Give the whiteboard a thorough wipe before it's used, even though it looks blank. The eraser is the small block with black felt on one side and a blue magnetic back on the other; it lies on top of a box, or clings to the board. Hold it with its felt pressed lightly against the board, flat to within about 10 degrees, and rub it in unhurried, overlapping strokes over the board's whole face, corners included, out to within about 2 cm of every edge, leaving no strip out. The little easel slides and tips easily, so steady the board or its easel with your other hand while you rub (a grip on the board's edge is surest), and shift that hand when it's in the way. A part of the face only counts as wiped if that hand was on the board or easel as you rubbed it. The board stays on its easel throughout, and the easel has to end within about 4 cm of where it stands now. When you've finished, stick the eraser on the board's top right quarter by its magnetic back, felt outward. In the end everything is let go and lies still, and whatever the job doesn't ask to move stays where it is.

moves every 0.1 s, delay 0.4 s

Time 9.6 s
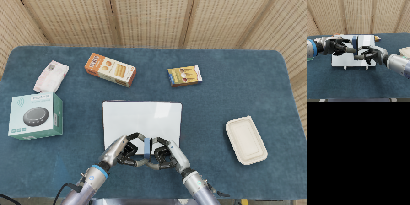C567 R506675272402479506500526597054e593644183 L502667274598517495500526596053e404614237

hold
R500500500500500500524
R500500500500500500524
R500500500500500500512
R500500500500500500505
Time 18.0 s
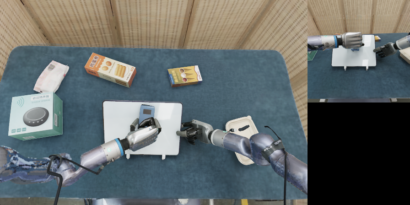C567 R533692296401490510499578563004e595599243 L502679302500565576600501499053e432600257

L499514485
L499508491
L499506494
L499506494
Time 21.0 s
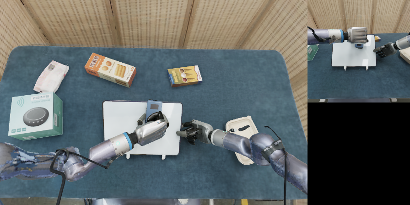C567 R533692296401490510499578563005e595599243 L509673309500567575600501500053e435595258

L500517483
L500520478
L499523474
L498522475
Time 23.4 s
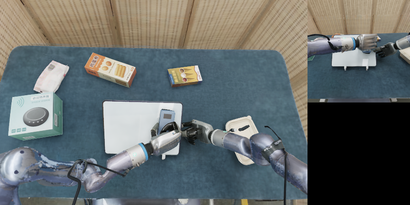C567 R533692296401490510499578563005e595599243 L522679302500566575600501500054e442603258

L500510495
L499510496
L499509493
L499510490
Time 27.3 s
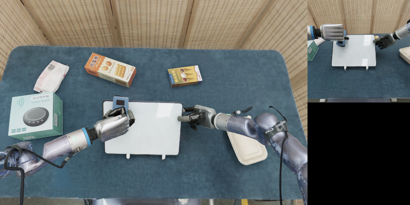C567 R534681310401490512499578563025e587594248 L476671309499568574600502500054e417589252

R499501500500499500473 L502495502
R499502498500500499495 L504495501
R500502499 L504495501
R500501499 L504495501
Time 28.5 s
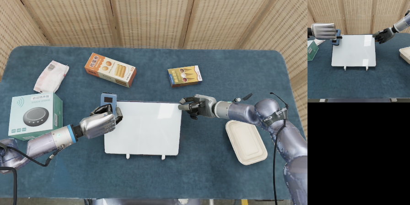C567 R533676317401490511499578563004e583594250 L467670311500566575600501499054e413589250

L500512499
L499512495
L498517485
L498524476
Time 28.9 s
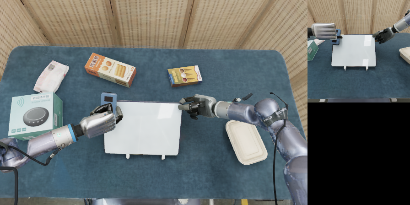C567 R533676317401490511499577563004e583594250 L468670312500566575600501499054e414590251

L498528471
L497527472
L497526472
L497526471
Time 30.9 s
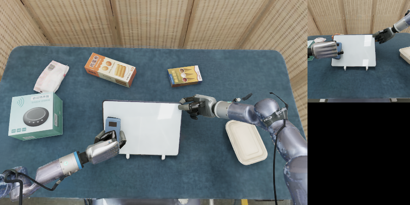C567 R533676317401491511500577563005e583594250 L471684295501566575600501498054e410602247

L505487521
L501502506
L499515492
L498517488
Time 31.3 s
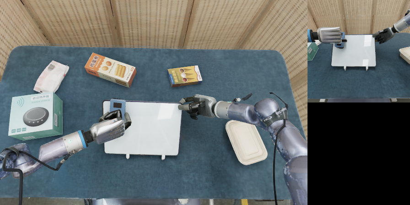C567 R533676317401491511500577563005e583594250 L475672309501567574600501498054e415593251

L498519481
L498522477
L497524474
L497524474
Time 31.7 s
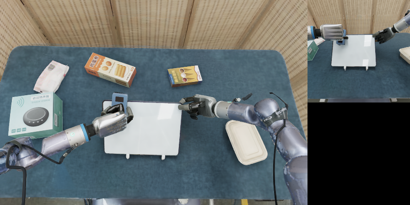C567 R533676317401491511500577563005e583594250 L477672312501565576600501498054e416592252

L497524474
L497524473
L497523474
L498520478
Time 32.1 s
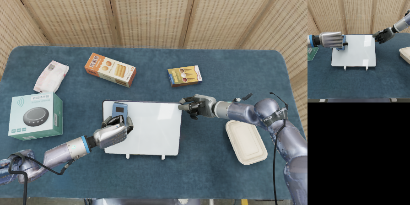C567 R533676317401491511500577563005e583594250 L476679304501564576600501498054e414599250

L498517483
L498512489
L497510491
L497510491
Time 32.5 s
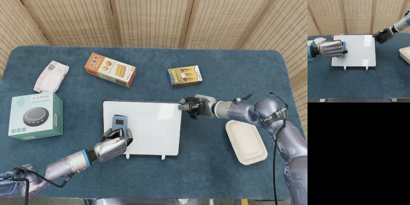C567 R533676317401491511500577563005e583594250 L476686295501565576600501498054e412605247

L497510490
L498509491
L498509492
L498509492
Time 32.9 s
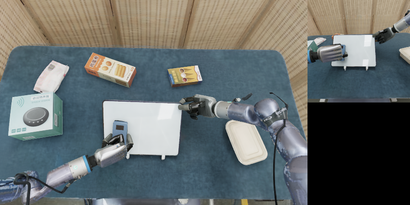C567 R533676317401491511500577563005e583594250 L476689291501565576600500498054e411609246

L498508493
L498507494
L498506496
L498505497
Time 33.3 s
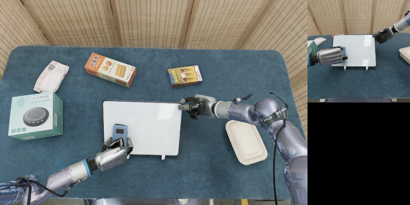C567 R533676317401491511500577563005e583594250 L476691288501565576600500498054e411611245

L498504497
L498504497
L497505498
L497505498
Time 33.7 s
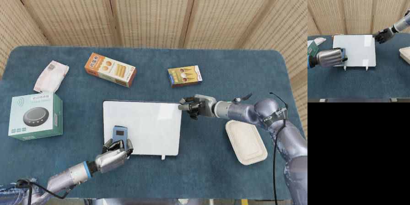C567 R533676317401491511500577563005e583594250 L476692287501565576600500498054e411612244

L498504498
L498503498
L498503498
L498503499
L498503499
L498502499
L499502500
L499502500
L499502500
L499502500
L499502500
L499502500
L499502500
L499502500
L499502500
L499504496
L499507493
L499502494
L499494497
L504482514
L512470532
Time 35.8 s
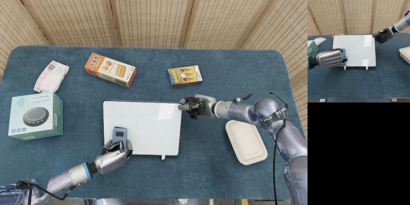C567 R533676317401491511500577563005e583594250 L476693286501566575600500498054e410612244

L516463540503500498500
L515464538503501499500
L515465537503501499500
L516464537503501499500
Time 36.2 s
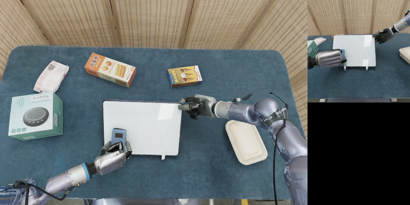C567 R533676317401491511500577563005e583594250 L476692287499568573600502498054e410609245

L516464536
L516464537503501499500
L512480522503501499500
L507494507503501499500
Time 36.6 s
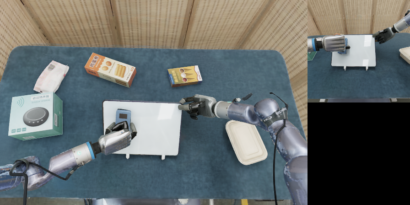C567 R533676317401491511500577563005e583594250 L480680302499568574600502499054e415598250

L505506493
L504511488
L503518480
L502521475
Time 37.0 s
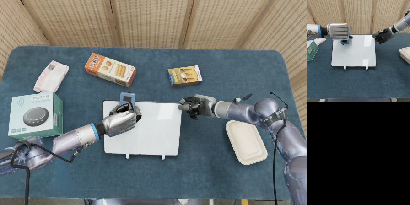C567 R533676317401491511500577563005e583594250 L484671313499566575600502499054e419591253

L501523473
L500522474
L500522474
L500522474
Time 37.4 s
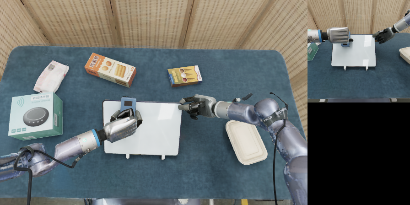C567 R533676317401491511500577563005e583594250 L484675309500564577600501499054e418596252

L500522473
L499523473
L499522474
L499521476
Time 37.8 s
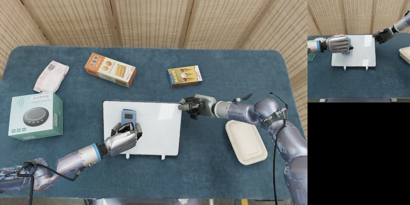C567 R533676317401491511500577563005e583594250 L485683299500564577600501498054e415604250

L499515482
L500510488
L500500495
L500495496
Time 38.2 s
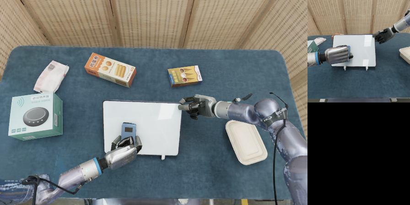C567 R533676317401491511500577563005e583594250 L484691289501565576600501498054e414611246

L505484512
L511473528
L515464539
L515464538
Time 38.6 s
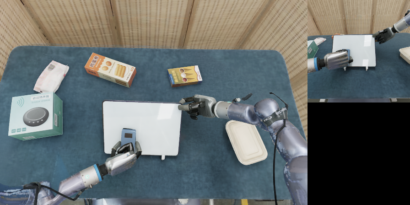C567 R533676316401490510499578563005e583594250 L484694285500565576600501499054e414614245

L515464537
L515464537
L516464537502501499500
L516464537502501499500
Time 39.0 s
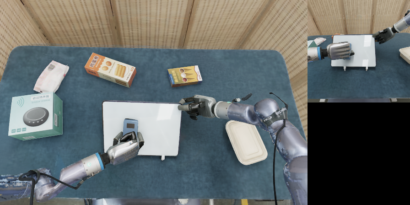C567 R533676316401490511499578563005e583594250 L487686295499567574600503499054e415605249

L511478523503501499500
L507494507503502499500
L505507493
L503511488
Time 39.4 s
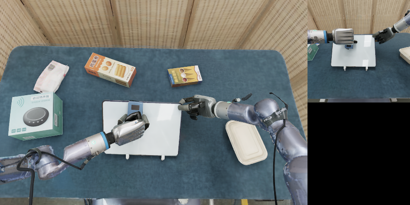C567 R533676316401490511499578563005e583594250 L491674309499568573600502499054e420595254

L502517480
L501520475
L501522473
L500500500
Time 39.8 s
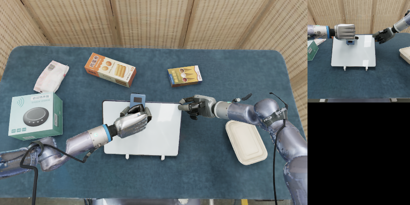C567 R533676316401490511499578563005e583594250 L493672312500565576600502498054e421594254

L500500500500500500500
L499493507506500501500
L502499498
L502497500
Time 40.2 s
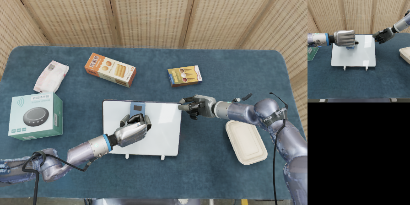C567 R533676317401490511499578563005e583594250 L493678305501566575600502498054e420599253

L502497500
L502493497
L502490494
L502491497
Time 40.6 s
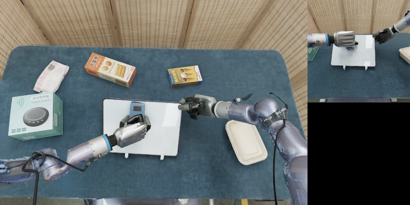C567 R533676317401491511500577563005e583594250 L492678306500565576600503498054e420599253

L502494501
L502495502
L502495501
L502495501
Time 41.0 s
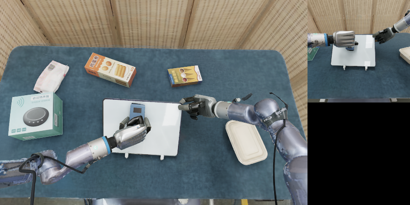C567 R533676317401491511500577563005e583594250 L492677304500565576600503498054e419598253

L502497501
L501498501
hold
hold
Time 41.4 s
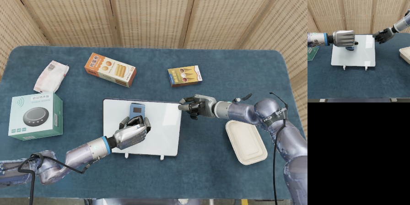C567 R533676317401491511500577563005e583594250 L492676304500565576600503498054e419597253

hold
L500495500
L500491500
L502493510498501500500
L502497520496503500500
L501500515
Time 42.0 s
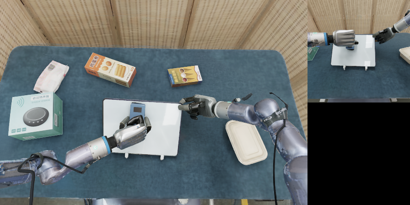C567 R533676317401491511500577563005e583594250 L492675305500564577600502498054e419597253

L500504503
L501510495
L499511495
L498515487
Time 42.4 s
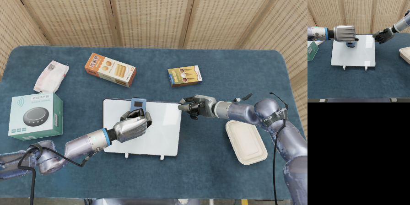C567 R533676317401491511500577563005e583594250 L493673310502567574600501496054e421594254

L498517481
L498520477
L498519477
L498519477
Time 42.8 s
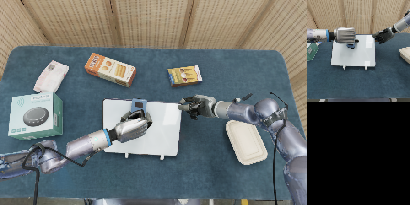C567 R533676317401491511500578563005e583594250 L493676308503566575600502495054e421597254

L498519477
L498517479
L499515482
L499512485
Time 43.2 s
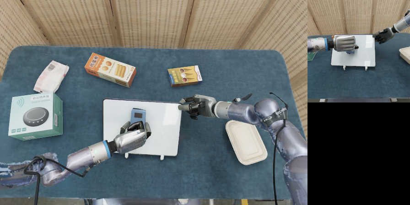C567 R533676317401491511500578563005e583594250 L493682300503566575600502495054e419603252

L499507491
L499506492
L499507491
L500507491
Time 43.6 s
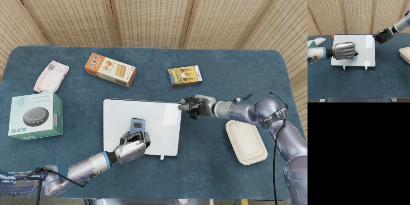C567 R533676317401491511500578563005e583594250 L492688293502566575600502495054e418609250

L500506493
L499506493
L499506493
L499505494
